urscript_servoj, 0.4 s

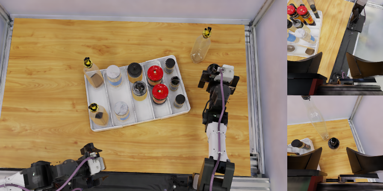R joints -8 86 48 18 0 1, 445 -376 162, 92 -15 -35, -16 -99 0, 90. L joints -74 43 46 -35 -3 -1, 76 60 223, 27 -81 -52, -95 -31 0, 90. Camera 17 -92 1465, 25 1 -97, 3 -100 0
servoj([-0.1474, 1.5063, 0.8395, 0.3094, -0.0026, 0.0156]) # right
rq_move(2) # right
servoj([-1.2979, 0.7425, 0.8106, -0.6100, -0.0480, -0.0171]) # left
rq_move(1) # left

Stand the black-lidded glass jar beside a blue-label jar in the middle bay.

servoj([-0.1492, 1.5199, 0.8446, 0.3210, -0.0063, 0.0160]) # right
rq_move(0) # right
servoj([-1.2995, 0.7424, 0.8106, -0.6013, -0.0491, -0.0188]) # left
rq_move(0) # left
